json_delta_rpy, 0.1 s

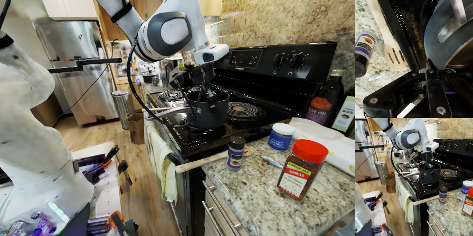R 506 -26 153, 29 -8 -95, 42 91 5, 6. Camera 197 -389 356, 37 81 -45, 89 -44 -7

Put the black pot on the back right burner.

{"arm": {"position": {"x": 0.6, "y": 0.2, "z": 0.8}, "rotation": {"roll": 0.0, "pitch": -0.2, "yaw": 0.0}, "grip": 0.00}}
